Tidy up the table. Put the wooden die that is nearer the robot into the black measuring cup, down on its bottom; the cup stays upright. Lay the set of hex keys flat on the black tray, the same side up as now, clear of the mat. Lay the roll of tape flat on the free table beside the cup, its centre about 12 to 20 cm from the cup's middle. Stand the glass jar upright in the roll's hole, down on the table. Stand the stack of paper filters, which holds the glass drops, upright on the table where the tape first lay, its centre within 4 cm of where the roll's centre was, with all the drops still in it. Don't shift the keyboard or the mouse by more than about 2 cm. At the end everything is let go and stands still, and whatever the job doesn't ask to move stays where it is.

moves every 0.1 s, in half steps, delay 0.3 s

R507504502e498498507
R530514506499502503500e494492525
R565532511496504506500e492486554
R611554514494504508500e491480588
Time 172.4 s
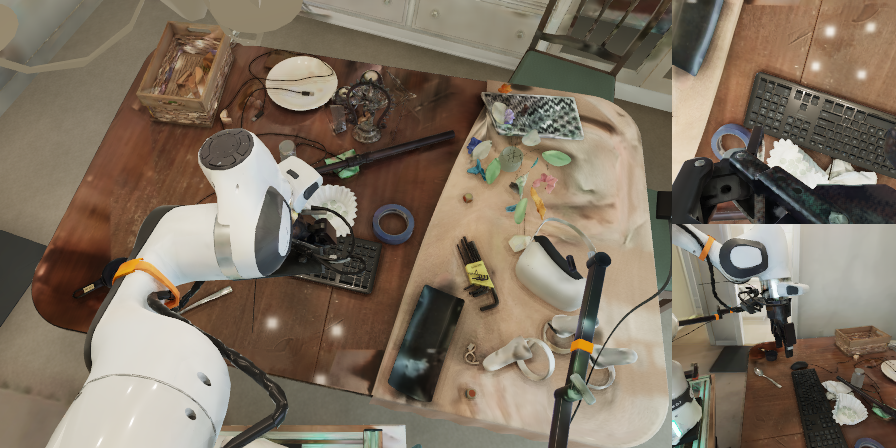C563 R488700340519598503402519499085e461599225

R655578513494506513500e502476625
R692598502493510517500e523476653
R722616485494512519500e554484670
R742632459496514518500e589496674
R678600469498510513500e580502629
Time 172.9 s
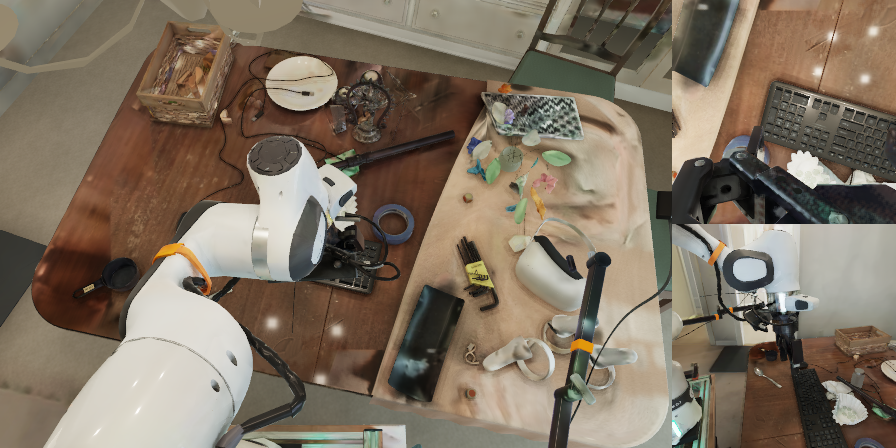C563 R504708339516599500401516501085e460598234

R679610443500510513500e603514616
R682618416502510512500e621526597
R699632374504514511500e644538583
R655602398503512508500e614534559
R644608381504512505500e625542541
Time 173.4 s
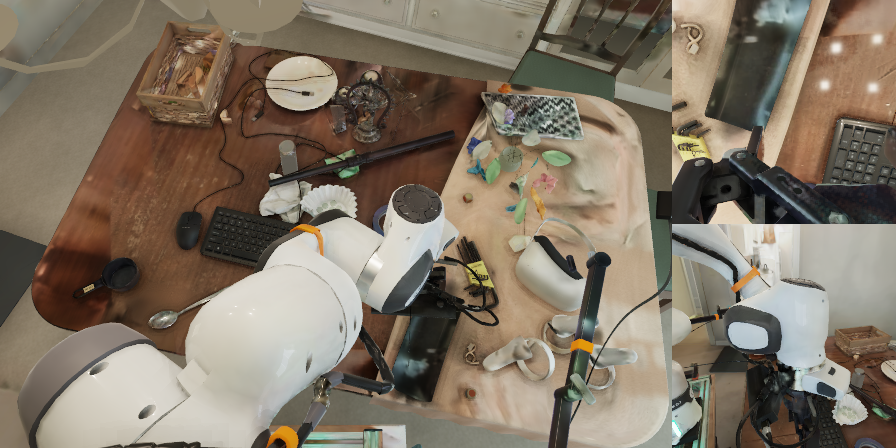C563 R540729328506600497401506510085e472597257

R628610376506512504500e626548521
R614608368506512504500e625552506
R594596377505510502500e611550497
R566570417504506501500e583540494
R541540466e550526497
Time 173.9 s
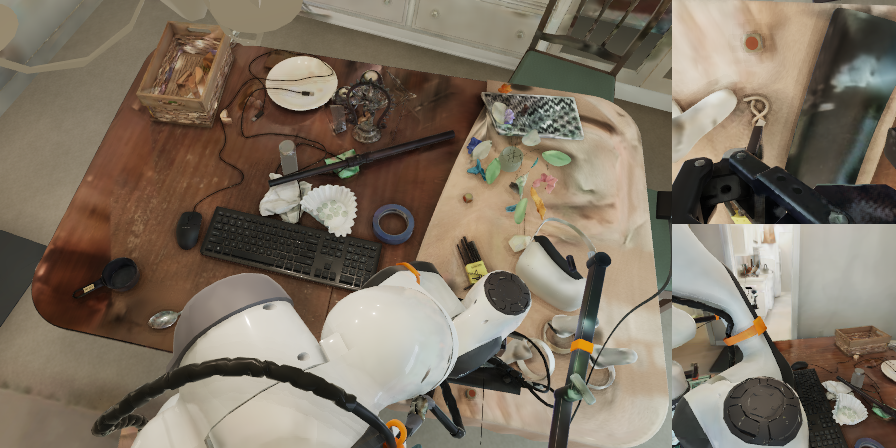C563 R568749303501600498402501519085e492602266

R522516503
R513500519
R510496518
R510496511
R511496507
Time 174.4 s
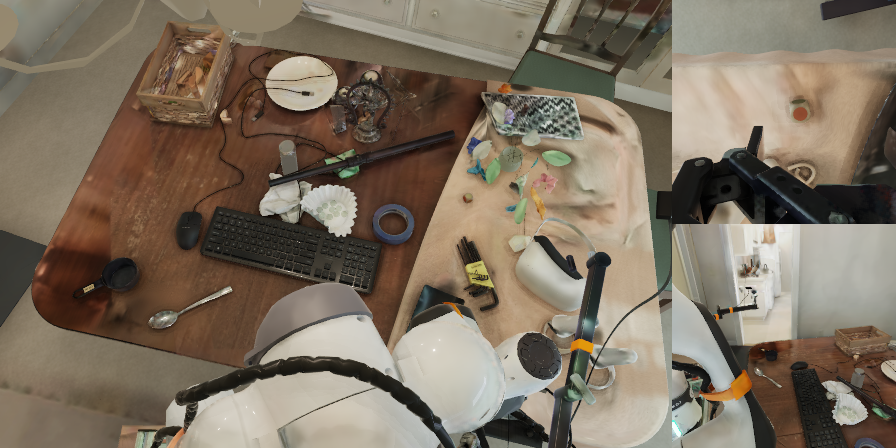C563 R576760287499600498403500524085e505608265

R510496505
R507498502
R504500501
hold
hold
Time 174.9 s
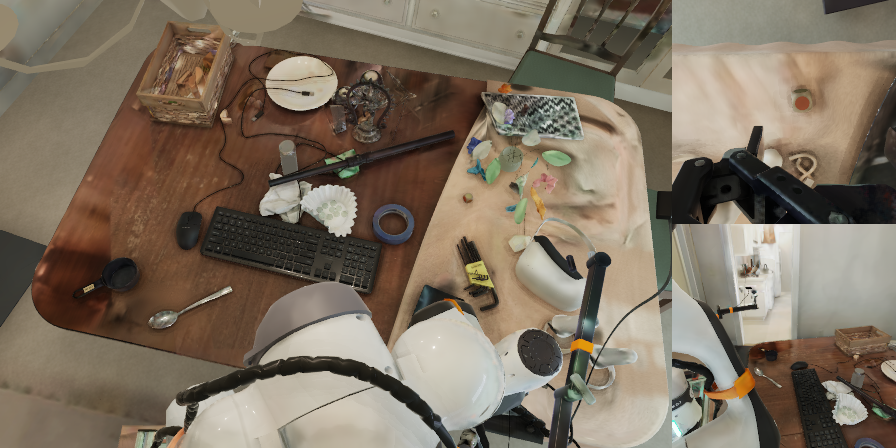C563 R578760289500600499403500523085e505608265

hold
hold
R502512499501500502465
R504522499500500500465
R510550499500500500467
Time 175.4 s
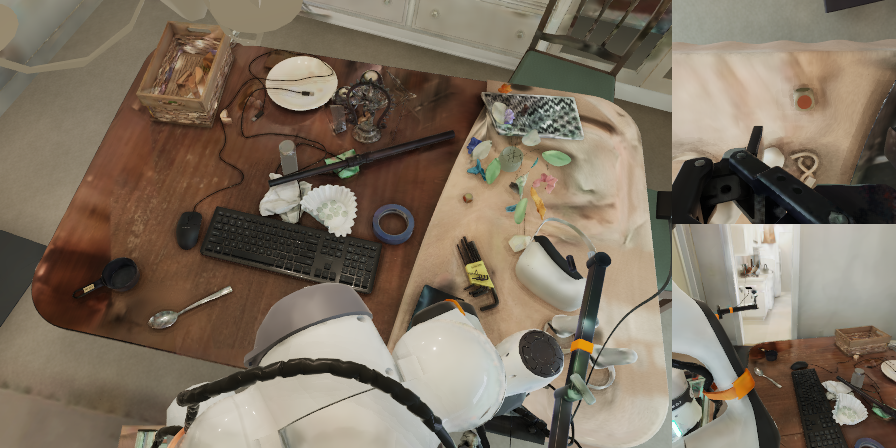C563 R578760289500600500403500523085e505608265

R516576497500500500477
R514568497501500502485
R515578499501500502494
R515582499
R509570501
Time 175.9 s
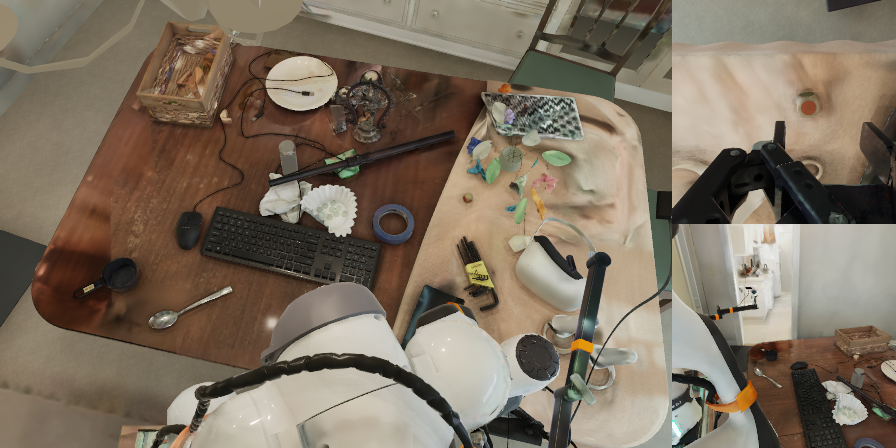C563 R579765289500600500403500523053e509611266

R502558499
R500536500
R503516501
R504502501
R504496501
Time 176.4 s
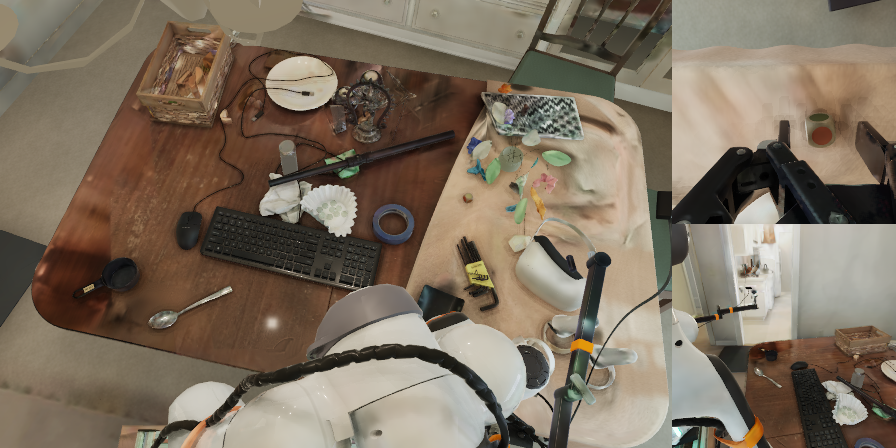C563 R579778288500600500403500523050e519619268

R503496501500500500460
R500498500500500500460
R498498501498500501460
R498498501498500501462
R498498501498500501470
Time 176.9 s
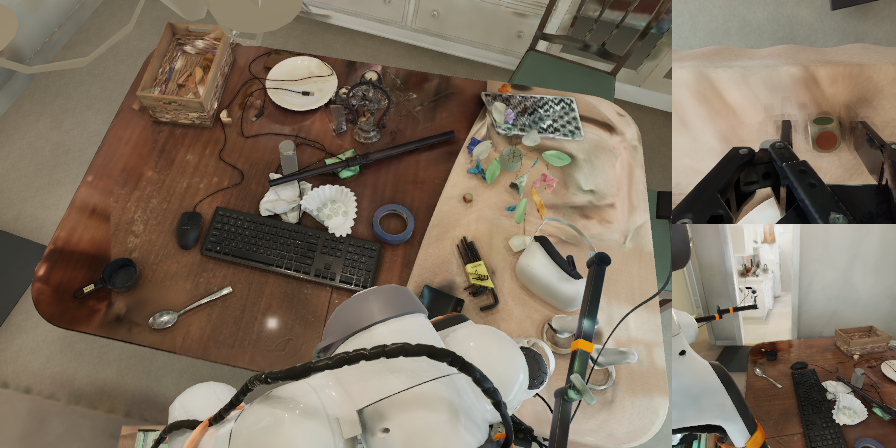C563 R580780288500600500403500523047e520621269

R497498499498500501479
R497498499498500501479
R497498499498500501479
hold
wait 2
R499498496
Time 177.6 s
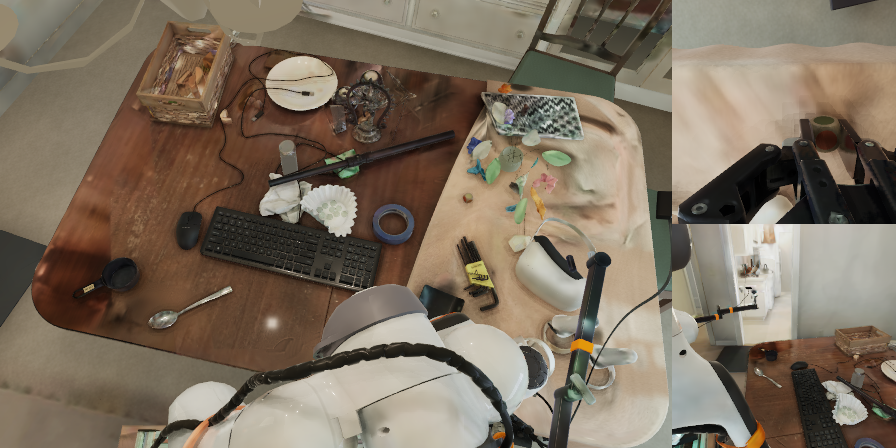C563 R580780289500600500403500523021e520621269

R499484496
R499472498
R490436501
R480404505
R459382510
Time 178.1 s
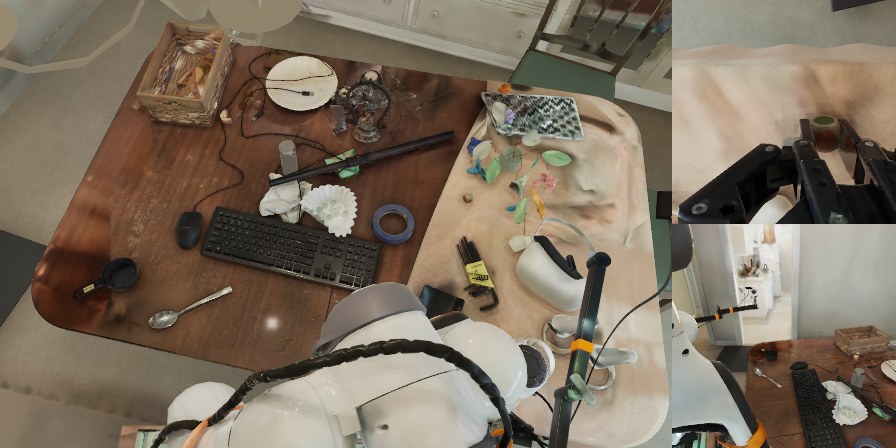C563 R580780288500600500403500523021e519620269

R439372513
R435392508
R439416502
R456450495
R469474490
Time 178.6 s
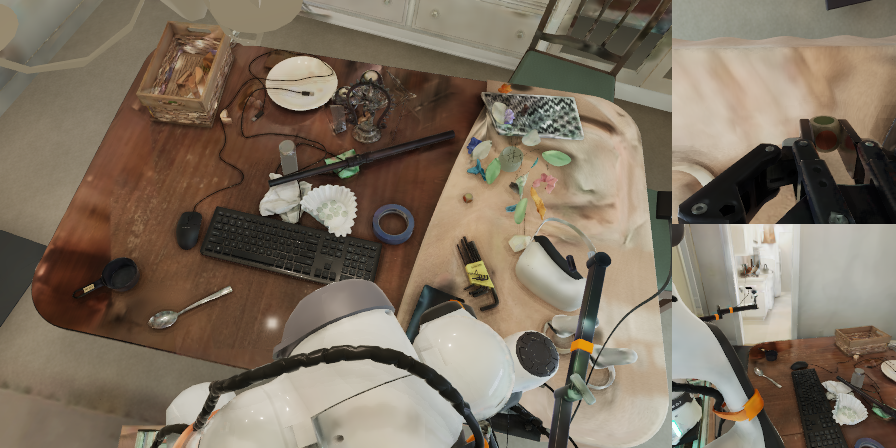C563 R578765291500600500403500523021e510612267

R479490488
R486496490
R489498493
R492496494
R492496494
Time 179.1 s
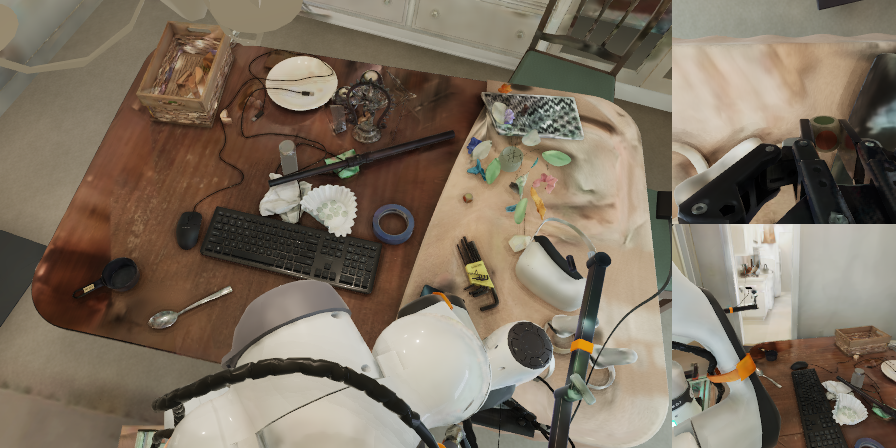C563 R573757292500600500403500523021e501606265

R494494496
R497494497
R499496498
hold
hold
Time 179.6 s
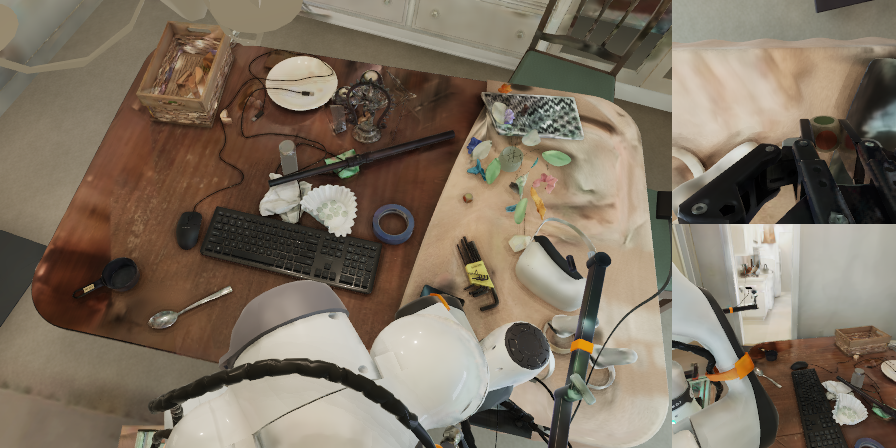C563 R572757291499600500403500523021e500605265

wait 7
R500502506e503502501
R496502525500496500490e501502508
R488504555500494500490e500504519
R474504594500490500490e497506533
R458504634500484500490e493508547
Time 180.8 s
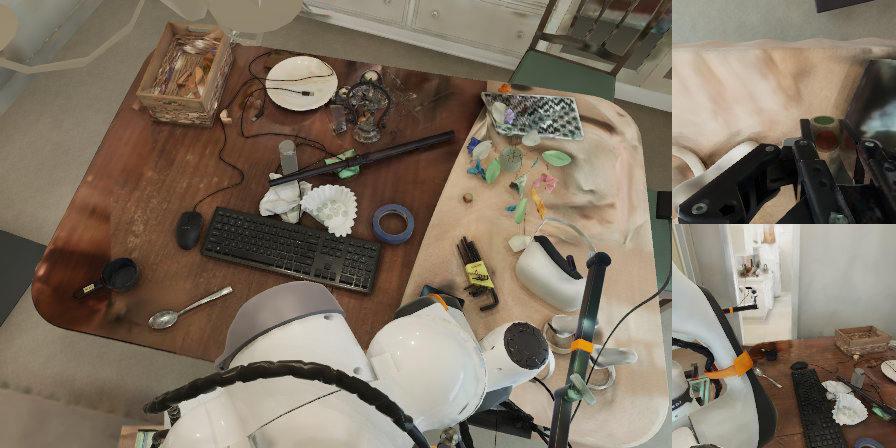C563 R571756291500600500403500523021e499605265

R443506667500480500490e489512559
R423508691501478502490e486516569
R402512707501476502490e481520579
R375514716499474503490e475522585
R346518723499472503490e464524591
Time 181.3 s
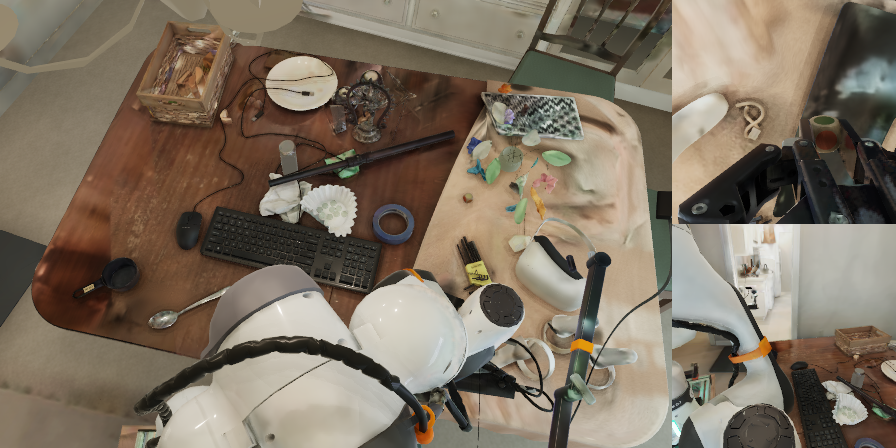C563 R564756309501600500401501515021e496605270

R313518721499470503490e453526593
R364518655499478503490e466524572
R342518647496478501490e457524570
R315518642496476501490e444526571
R259518652496472501490e424528574
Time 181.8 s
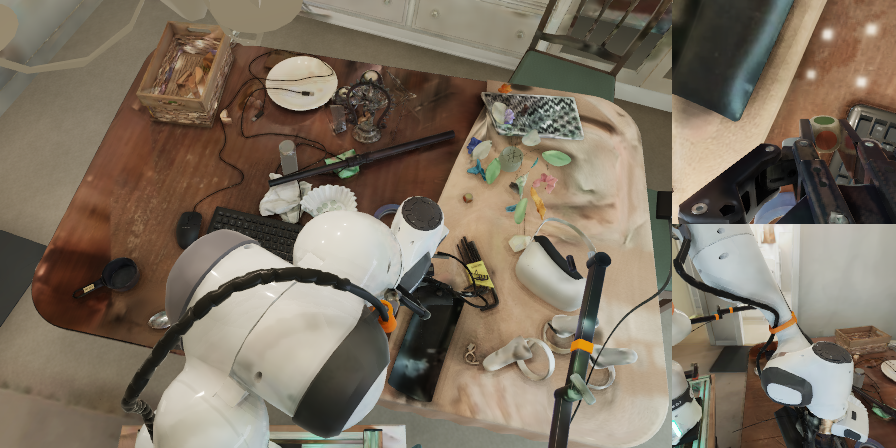C563 R536756349500600501400500496021e488607283

R307516615498478501490e439524560
R280518604498476501490e426526556
R259518586498474501490e416526551
R214518574496470499490e398530549
R281516552496478499490e420526539
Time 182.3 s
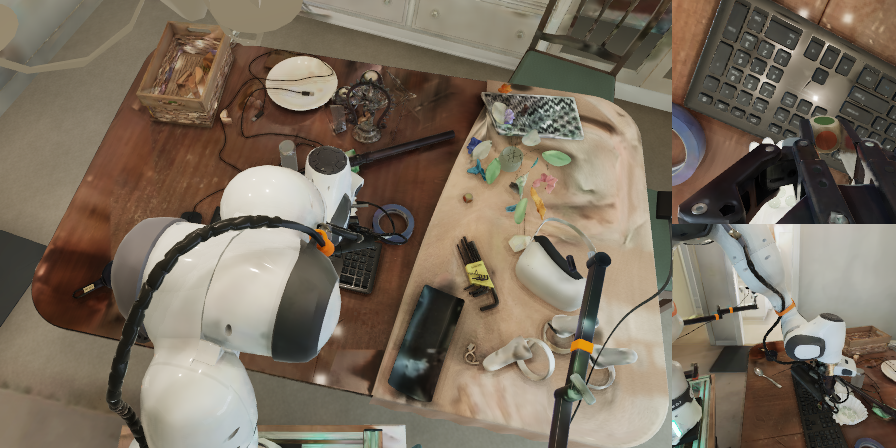C563 R497757373500600501402500480021e476609293

R263518533497478499490e411526531
R258518512497476499490e406528523
R227518489497472499490e393528515
R292516489497480499490e417524512
R290516471497480499490e415526505
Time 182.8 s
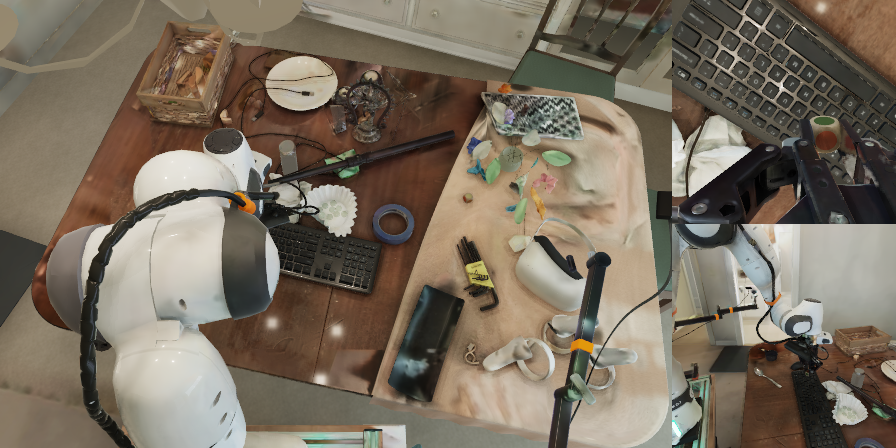C563 R450757382500600500407500464021e460612298

R298518457497480499490e415526500
R288518442499480498490e411526494
R285518426499480498490e408526486
R306516420499480496490e416526483
R343516428497484497490e429524485
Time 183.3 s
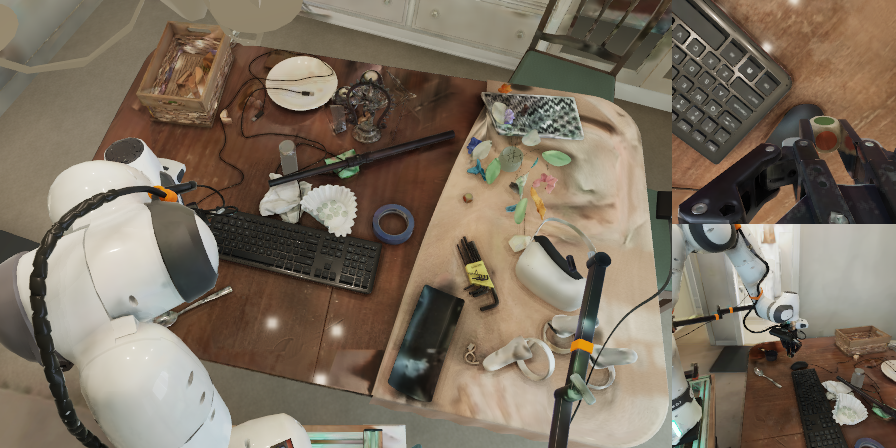C563 R407758376499600501413499451021e444614296

R386516447497488497490e445522490
R428516470499492498490e461520497
R463516492e474518505
R484516503
R493514509
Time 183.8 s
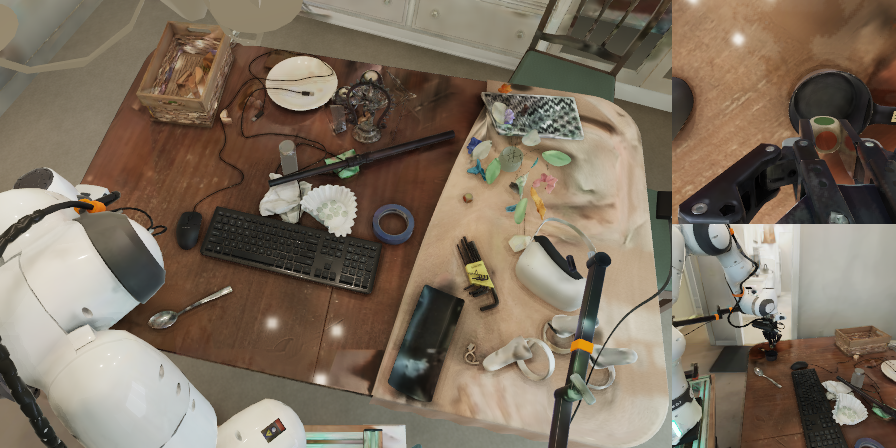C563 R374758360499600501419500441021e432616292

R492514507
R489514504
R488514502
R490510501
R494506500
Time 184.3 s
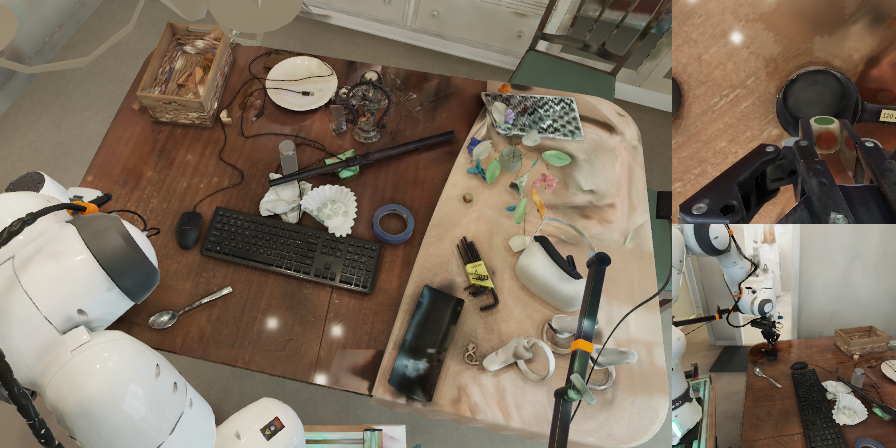C563 R372759360499600501420500440021e430617292

hold
hold
R502496499
R504496499
R503496497
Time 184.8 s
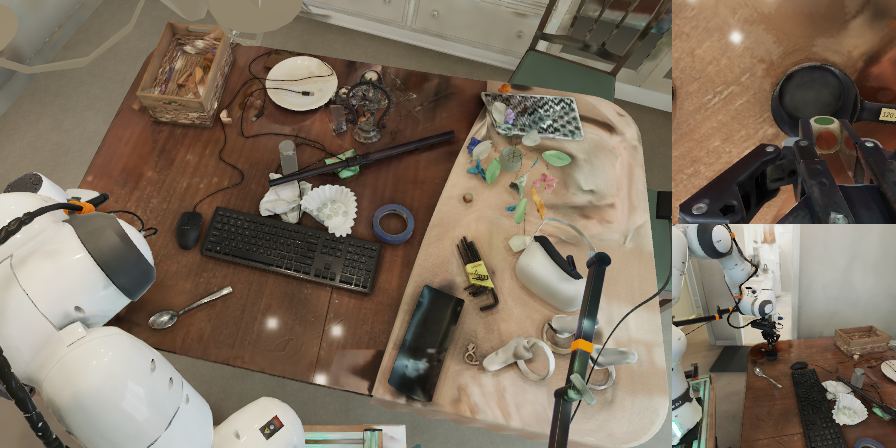C563 R371761360500600501420500440021e429618293

R501496497
R501496496
R501496496
R501496496
R501496496
R501506497
R499514498
R497538499
R496562499
R494580500
R489590506
R485588512
R485582516
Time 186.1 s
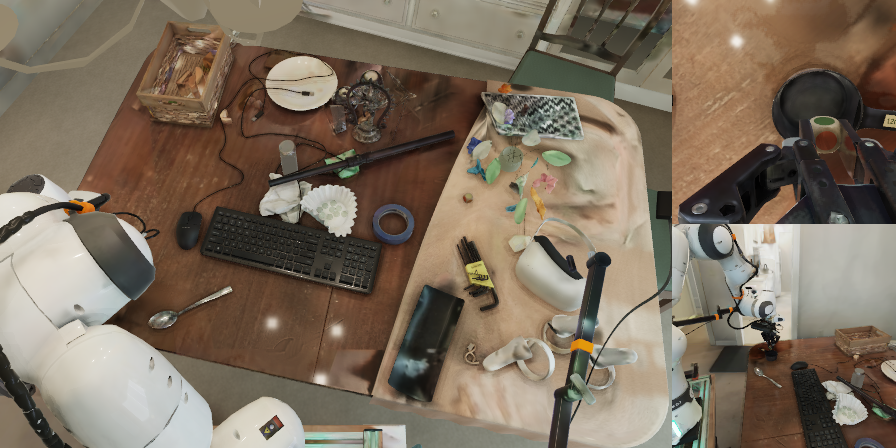C563 R372763359501600499420501440021e428620294

R485568518
R485556518
R487540517
R487526517
R487518517504500505514
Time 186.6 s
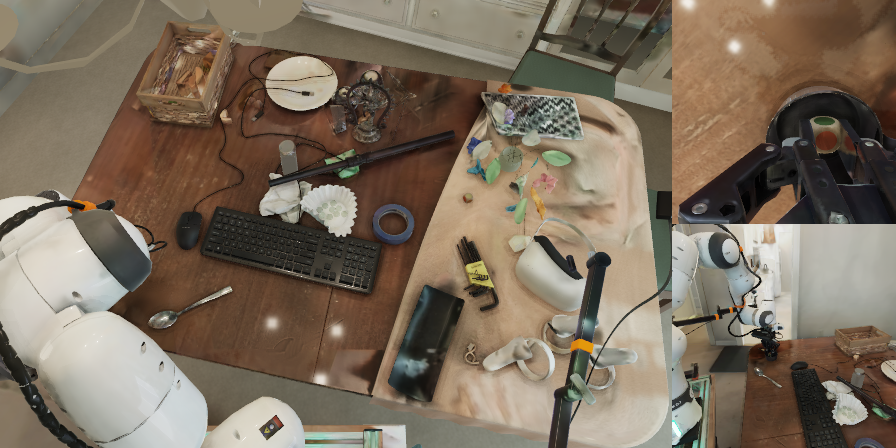C563 R372776358502600498420500440020e424626298

R489514517504500505510
R490514514503500503510
R492514513503500503505
R493514511
R494512508
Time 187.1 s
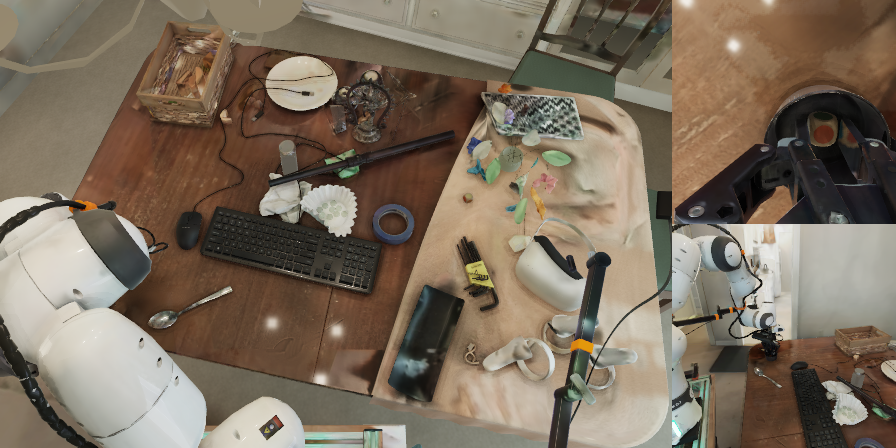C563 R371778359502600498420500440028e423629299

R498508505
hold
hold
R500496500
R502496499
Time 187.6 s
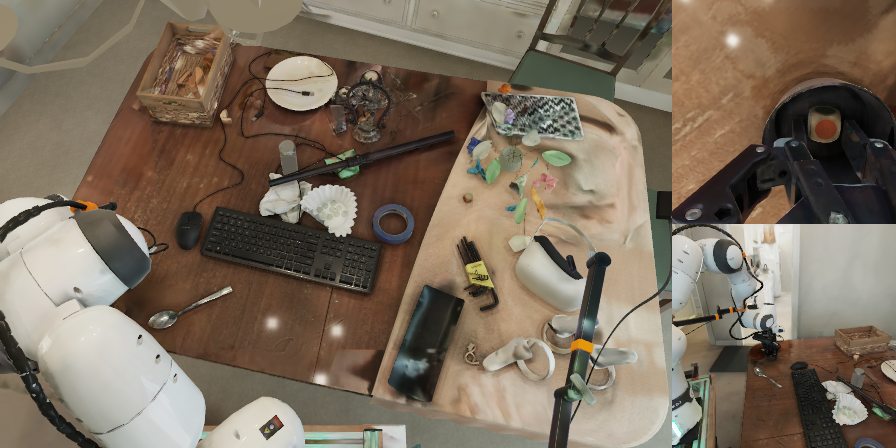C563 R370780360500600500420500440031e422630300

R501484497
R501472497
R503440497
R505410496
R516386490
R530374483
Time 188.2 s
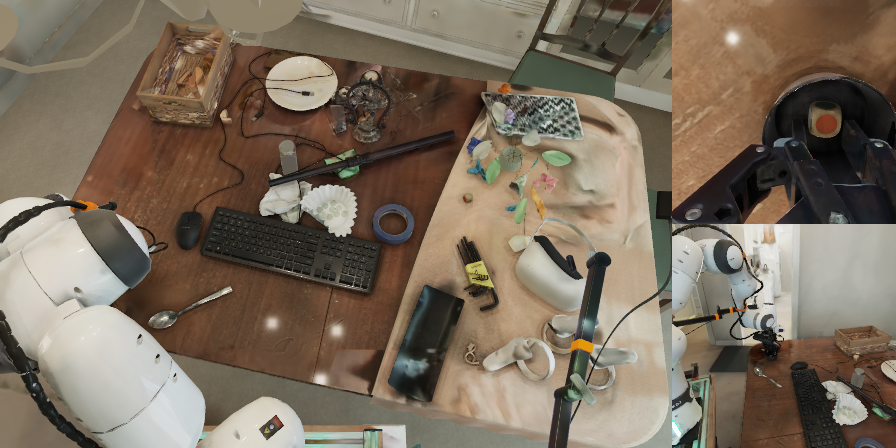C563 R370780361500600500420500440031e422630300

R540392475495500498540
R545416471494500496540
R540448469494498496540
R531472468494498496536
R525486470494496496528
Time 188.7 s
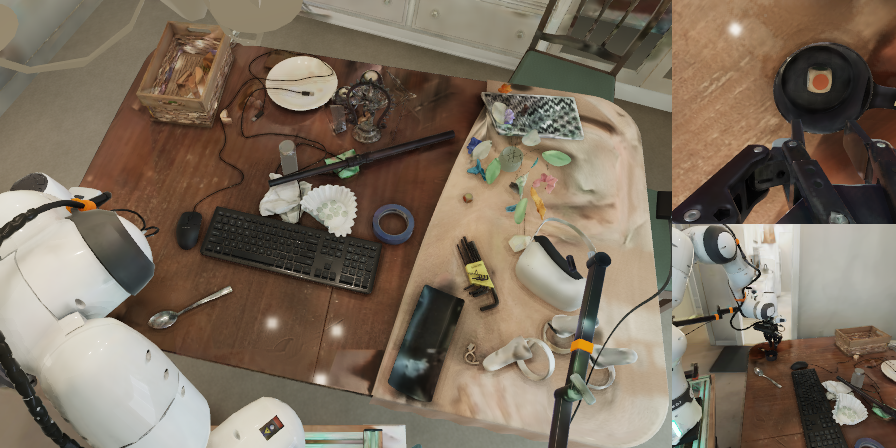C563 R369763364499600502419500441037e427622295

R522492473494496496520
R519490476495496498511
R517490477495496498500
R516488479
R512488485
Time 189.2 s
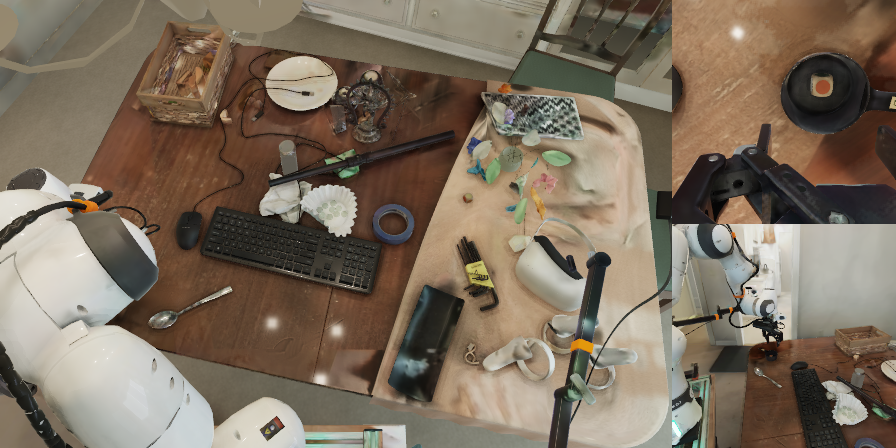C563 R371760363499600502419500441076e429618293

R506490492
R501496496
hold
R496504499
R496504499
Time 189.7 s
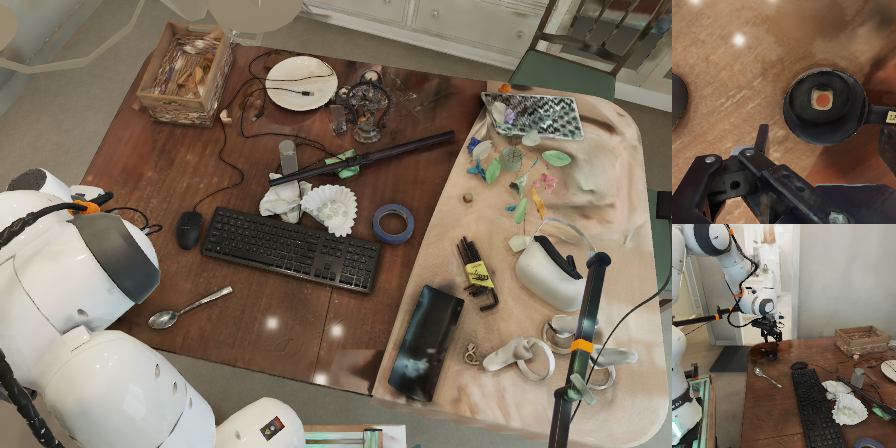C563 R374758360500600500420500440077e431616292

R496504501
R497504503
R497504503
R497504503
R497504503
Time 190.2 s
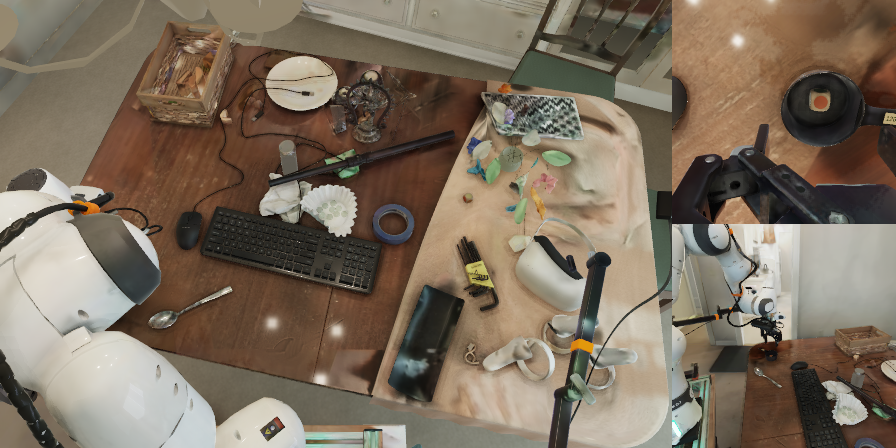C563 R374758360500600500420500440077e431616292

R497504503
R503504509e499504504
R521504529500502500500e505506513
R550504558500504500500e515508524
R588504592500508500500e528512537
R626504623500510500500e543516550
R666506645499512498500e557522560
R704506655499514498500e570526566
R738508655499514498500e584528568
R670508609499510498500e560524549
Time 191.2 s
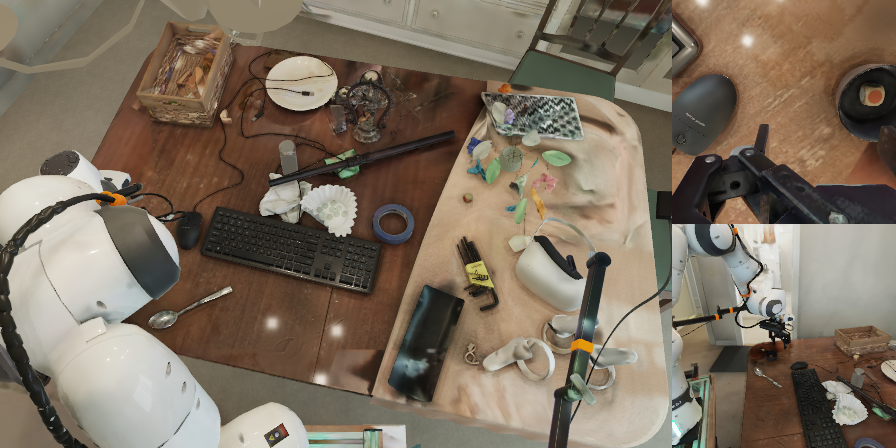C563 R388758372500600500418500443077e437617296

R693508601499510498500e568526548
R724506592497512499500e582528545
R787506591498514501500e607532545
R726504568498512501500e584526534
R758506552500512500500e597530529
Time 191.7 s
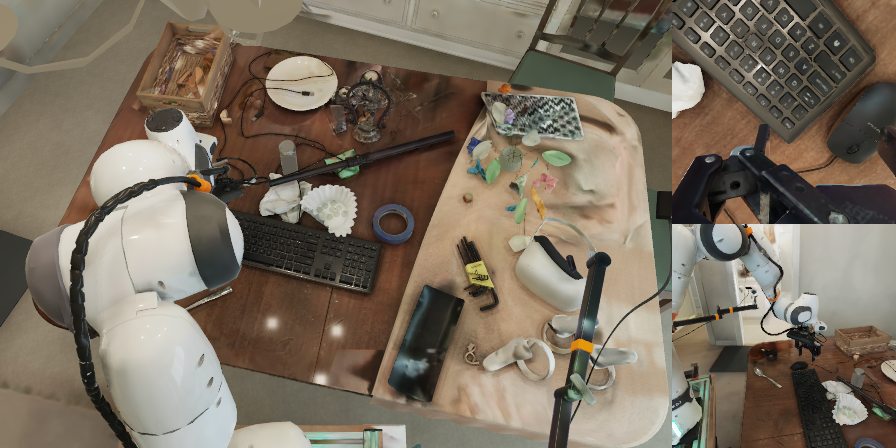C563 R430758395500600500413500451077e452620305

R778506531500514500500e605532522
R702506519500508500500e578526517
R744506500498512501500e594530509
R774504477498512501500e606532500
R706504482498510501500e581528501
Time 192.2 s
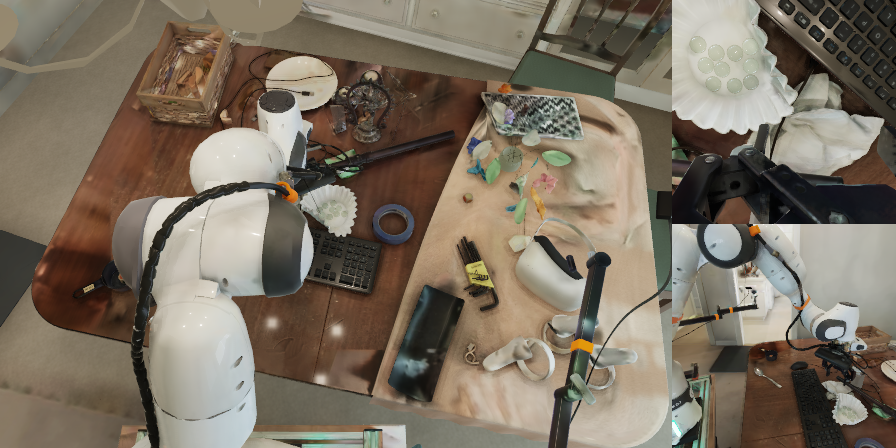C563 R482758405500600500409500460077e471623309

R740504457500510500500e595530492
R752504432500512500500e600530482
R774504405500512500500e610532469
R703504426500510500500e581528478
R694506414500510500500e580528474
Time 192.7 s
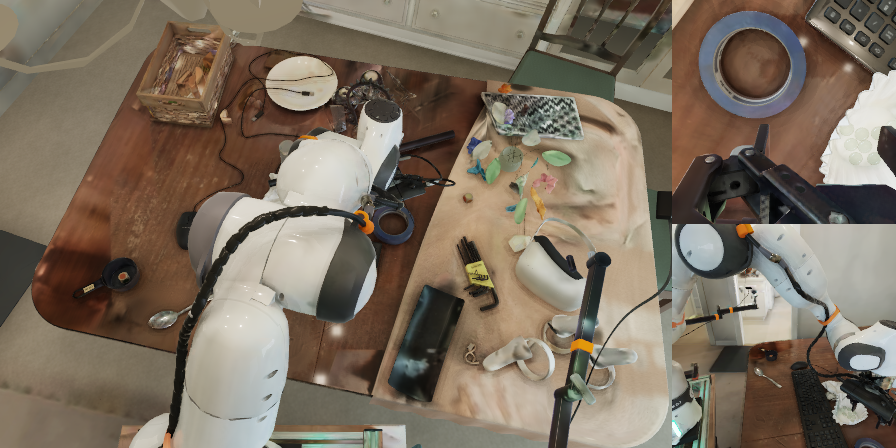C563 R530757397500600500406500467077e490626307

R674506411500508500500e573528472
R670504404500508500500e571528468
R660504401500508500500e566526466
R629504416500506500500e554524472
R584504449e536522483
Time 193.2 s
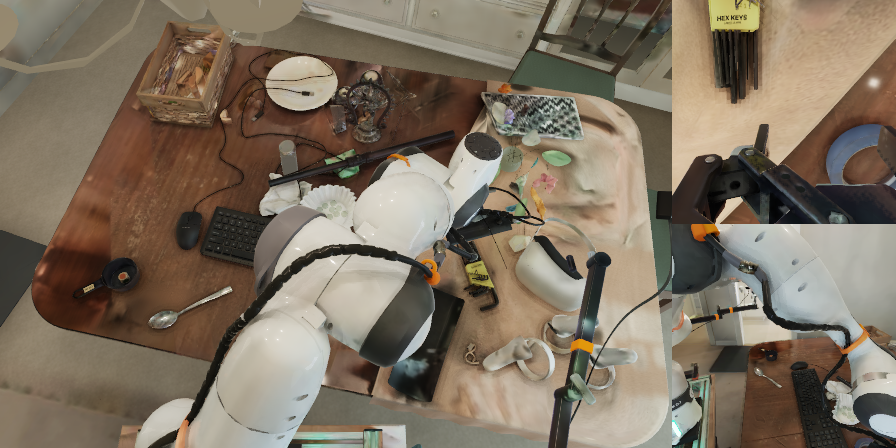C563 R572757377500600500403500475077e506629300

R541504483e518518498
R512504509
R498504520
R500504517
R503504514
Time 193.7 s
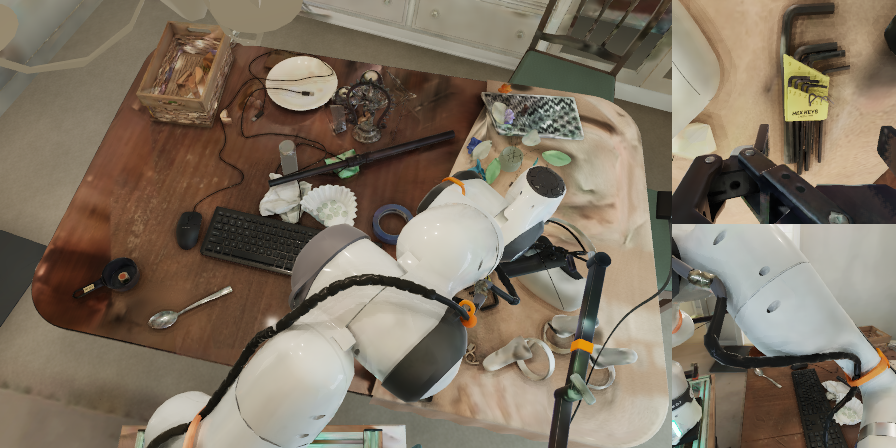C563 R593757361500600501402500479077e515631294

R505504509
R506504504
R504504501
R506502498
R503500497
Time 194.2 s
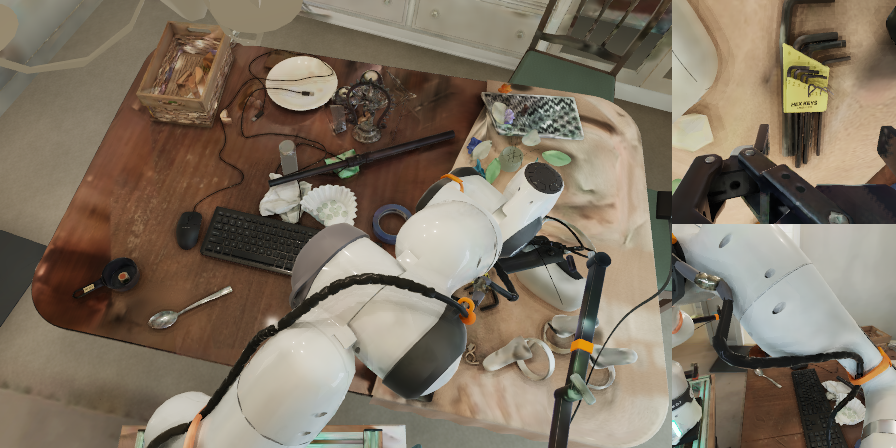C563 R592757363499600501403500477077e515632294

hold
hold
hold
hold
hold
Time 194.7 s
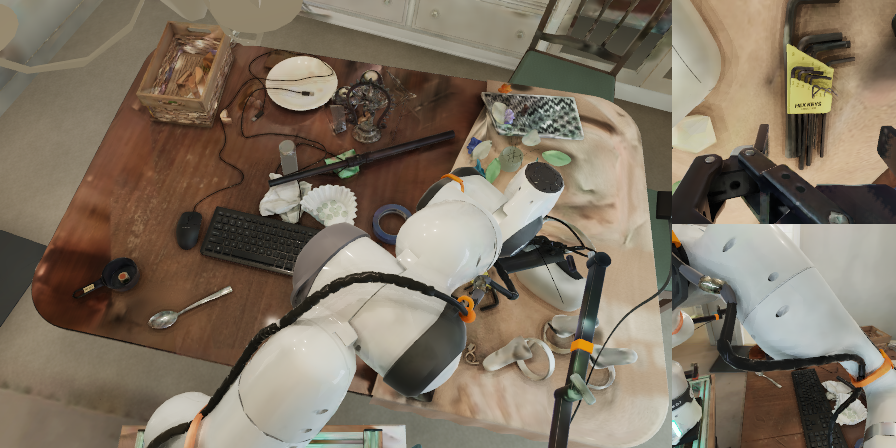C563 R593758363500600500403500477077e515633295

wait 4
R499506498
R499514498
R502538499
R504560499500496500500
R509586501
R515600505501494497500
R520600510503494497500
R521594512504492494500
R519572512504494494500
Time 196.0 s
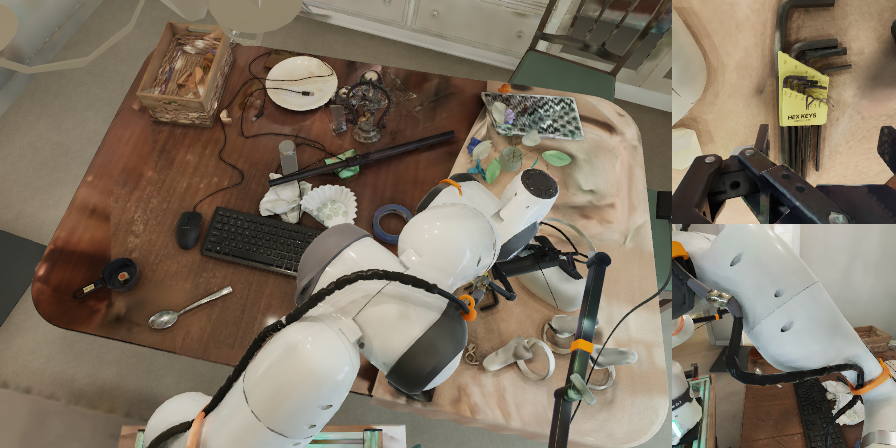C563 R591765362498600498403498478077e517636296

R516552509504494494500
R516530509504494494500
R517514511504494494500
R517506511504494494500
R516504509504494494500
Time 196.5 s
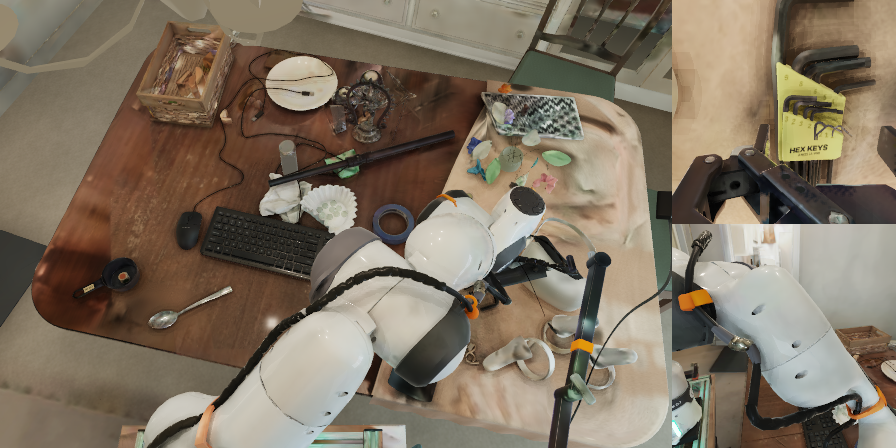C563 R591779361497600498403497477077e520644299

R513506508504494494460
R513508508504494494460
R510508505503496497460
R507508502501496497460
R504504501502498499460
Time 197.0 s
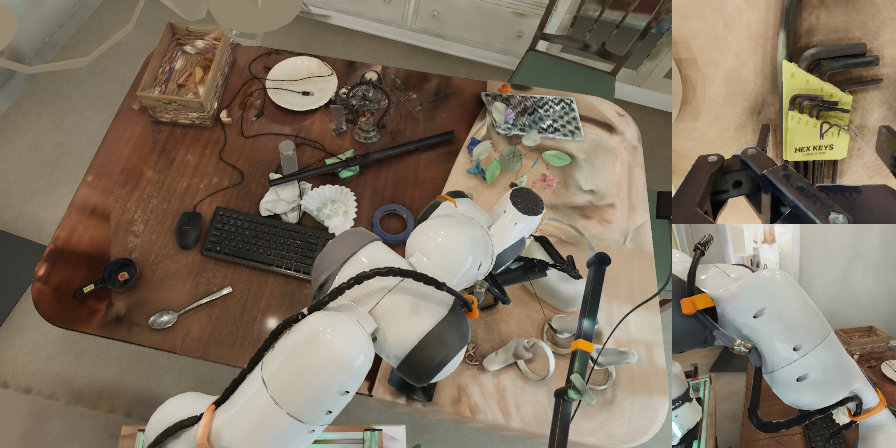C563 R592779362499600499403498477071e520645299

R502502499500498500460
R500502500500500500460
R500502500500500500460
hold
hold
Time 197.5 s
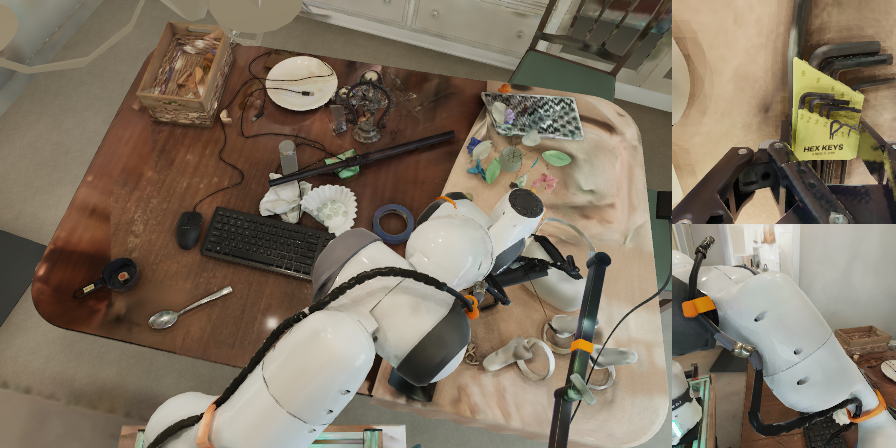C563 R593780363500600500403500475048e520645300

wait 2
R500486500
R500470500
R499430496
R495388493
R474364469501512502490
R446352438499520503490
R439380435498518505490
R422412419496524506490
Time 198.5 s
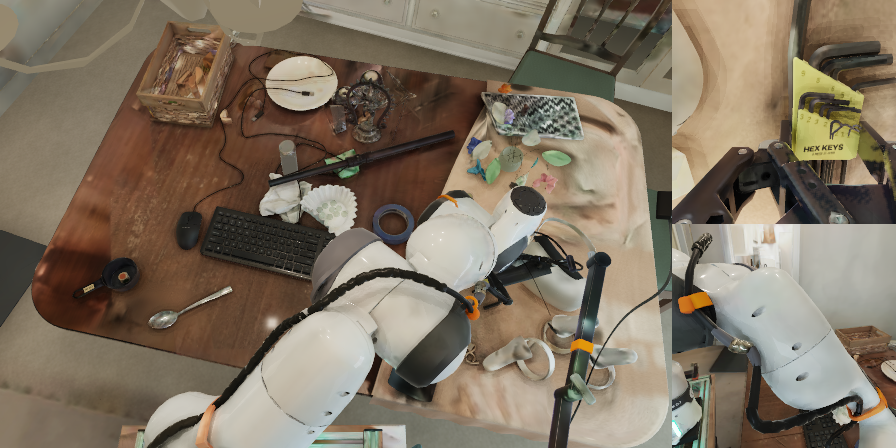C563 R595776363502600501403502475048e520643299

R415438409498530505490
R409454401498536505490
R426460424499528504490
R427460426501530502490
R427458426503534501490
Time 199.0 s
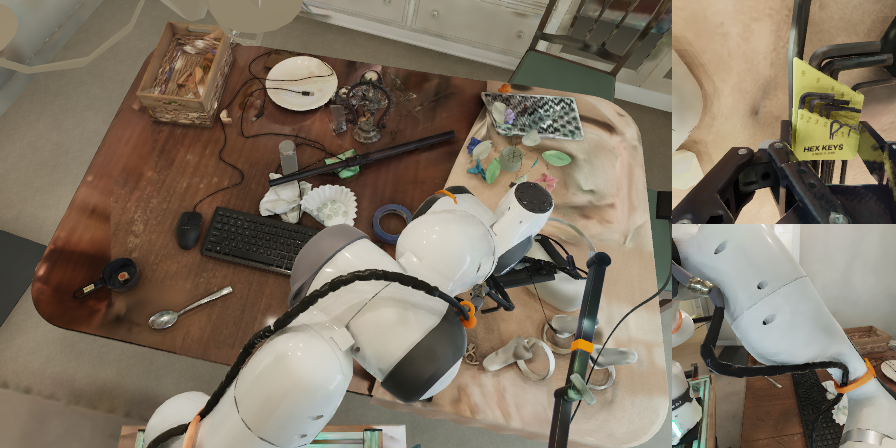C563 R589763354501600500401501486048e514629293

R422460417504538499490
R415460411504540499490
R412458408504540499490
R410458409502542499490
R414456414502540499490
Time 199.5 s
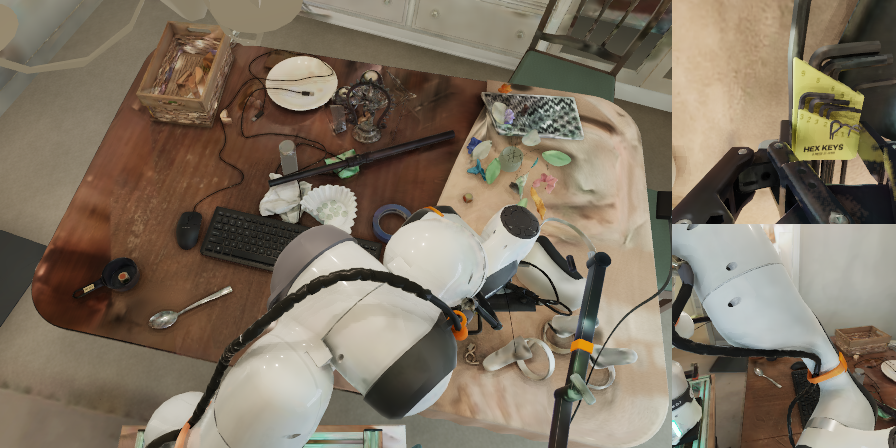C563 R580763342500600499400500503048e509621288

R422458424504536499490
R430458436504532499490
R441460447504528499490
R449462457504524499490
R457462469506520498490
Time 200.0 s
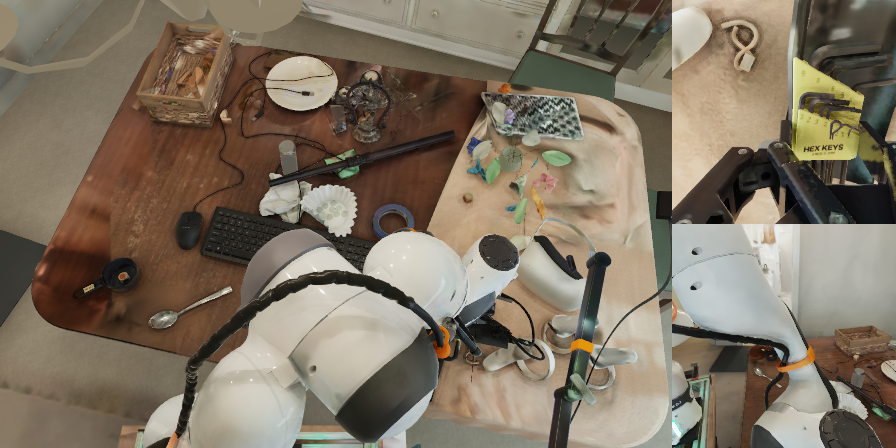C563 R569763327500600498403500523048e503614283

R463464473506518498490
R466464476504516501490
R469466477504516501490
R469466479504516499490
R469466479504514499490
